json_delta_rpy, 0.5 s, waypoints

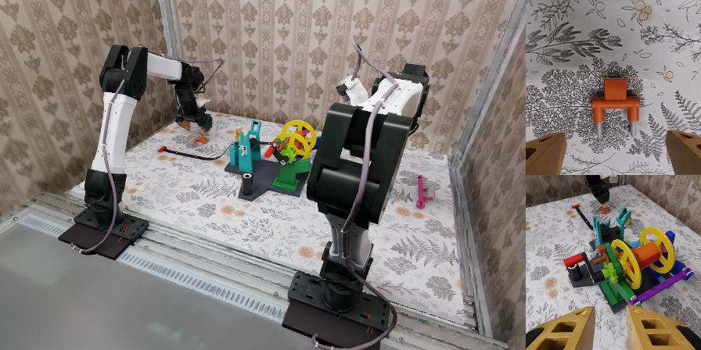R 267 -202 271, 41 79 -45, 89 -46 1, 21. L 481 333 61, 25 0 -97, 0 -100 0, 71. Camera -405 -304 598, 76 31 -58, 38 -92 0

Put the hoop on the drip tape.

{"right": {"position": {"x": -0.3, "y": 0.3, "z": -0.1}, "rotation": {"roll": 0.0, "pitch": 0.0, "yaw": 0.1}, "grip": 0.23}, "left": {"position": {"x": 5.3, "y": -1.5, "z": -15.0}, "rotation": {"roll": -0.5, "pitch": -1.1, "yaw": -0.5}, "grip": 0.77}}
